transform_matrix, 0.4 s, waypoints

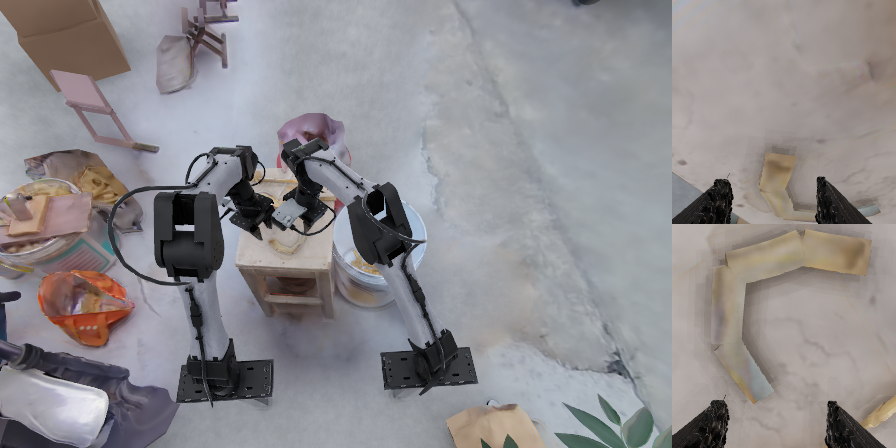R 378 56 42, -15 24 -96, 67 74 8, 47. L 359 154 45, -17 -19 -97, 80 -60 -3, 40. Camera -126 -10 874, 51 -3 -86, -6 -100 0
right matrix: -0.730 0.666 -0.153 0.378 0.627 0.742 0.239 0.056 0.273 0.079 -0.959 0.042; gripper: 0.047
left matrix: 0.573 0.801 -0.171 0.359 0.780 -0.598 -0.187 0.154 -0.252 -0.026 -0.967 0.045; gripper: 0.040

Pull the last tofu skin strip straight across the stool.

right matrix: -0.748 0.641 -0.173 0.372 0.606 0.765 0.220 0.051 0.273 0.060 -0.960 0.048
left matrix: 0.578 0.794 -0.189 0.353 0.759 -0.608 -0.233 0.146 -0.300 -0.009 -0.954 0.049
